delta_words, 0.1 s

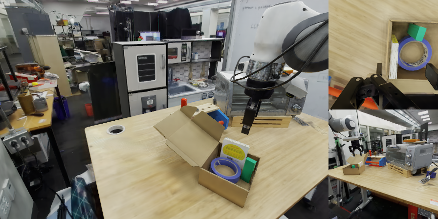R 277 294 465, -1 100 0, -57 0 -82, 64. Camera 475, 0 44 90, 100 0 0

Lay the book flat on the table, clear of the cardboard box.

R left 13 down 32 away 17 cw 1 tipright 1 close 15
